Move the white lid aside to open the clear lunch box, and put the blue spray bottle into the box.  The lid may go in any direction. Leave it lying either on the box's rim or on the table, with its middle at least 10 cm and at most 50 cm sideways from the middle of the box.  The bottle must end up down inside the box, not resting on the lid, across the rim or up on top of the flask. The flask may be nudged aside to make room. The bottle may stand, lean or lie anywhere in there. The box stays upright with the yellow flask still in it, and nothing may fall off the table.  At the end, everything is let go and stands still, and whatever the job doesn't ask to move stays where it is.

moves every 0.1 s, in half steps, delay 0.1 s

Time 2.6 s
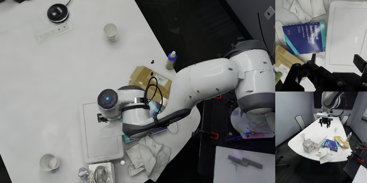C572 R483798313501600501401501483088e589679318

R487494493
R487496493
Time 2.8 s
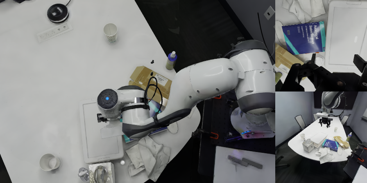C572 R482798313501600501401501483088e589679318

R490496493
R491498494
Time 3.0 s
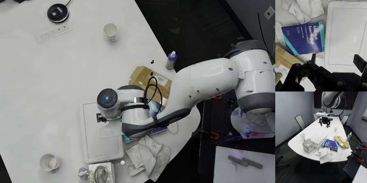C572 R482798313500600500401500484088e589679318

R496502496
hold
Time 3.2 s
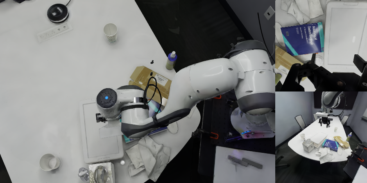C572 R481797313500600500401500485088e589679318

hold
hold
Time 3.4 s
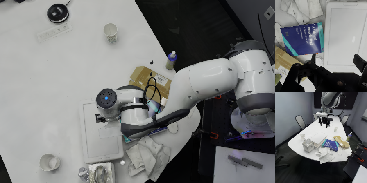C572 R481798312500600500401500485088e589680318

hold
hold
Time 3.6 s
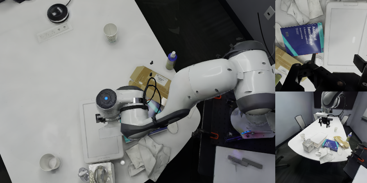C572 R481798312500600500401500485088e589680318

hold
R501528504500500500460
R503558506500500500460
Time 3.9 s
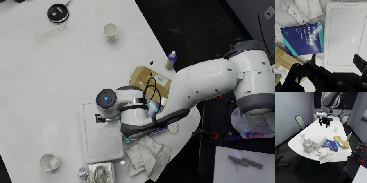C572 R481798312500600500401500485086e588680318

R503566506500500500460
R506584508500500500465
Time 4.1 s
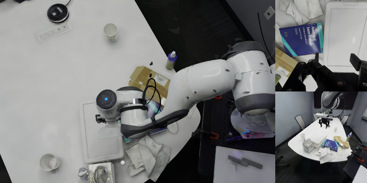C572 R480801312500600500401500485070e587681318

R509590511500500500475
R509596514500500500484
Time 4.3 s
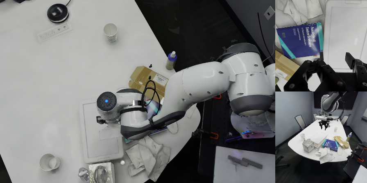C572 R480807312500600500401500485051e584683318

R510572513500500500494
R510572513
